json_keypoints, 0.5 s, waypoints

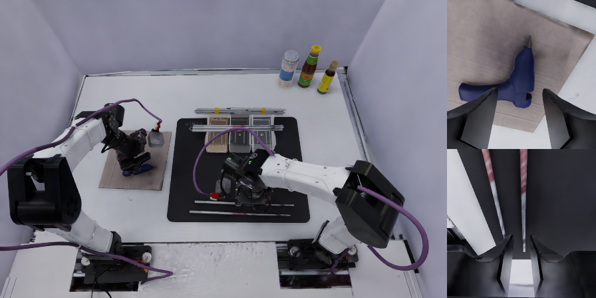R 149 -139 53, -1 -1 -100, 100 -9 -1, 19. L 301 269 66, 7 -33 -94, -97 -26 2, 53. Camera -98 -26 857, 48 0 -88, -4 -100 -2
{"right": {"points": [151.0, -138.2, 173.5, 130.2, -137.4, 53.7, 168.6, -141.0, 53.3]}, "left": {"points": [292.4, 308.1, 179.3, 265.4, 259.3, 66.9, 336.3, 278.4, 65.5]}}

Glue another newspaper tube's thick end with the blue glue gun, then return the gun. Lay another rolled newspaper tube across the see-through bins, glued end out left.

{"right": {"points": [153.0, -136.5, 137.5, 131.8, -136.2, 17.8, 170.9, -139.5, 17.3]}, "left": {"points": [292.0, 300.1, 148.7, 265.5, 250.6, 36.3, 336.9, 271.2, 35.0]}}
